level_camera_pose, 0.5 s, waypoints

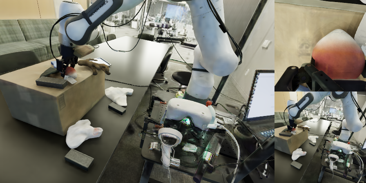R -338 353 680, -18 98 4, -20 0 -98, 74. Camera 644, 8 52 85, 99 -14 0
R415588420482598504480500402074

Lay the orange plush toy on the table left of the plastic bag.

R416584419483599503481500402034
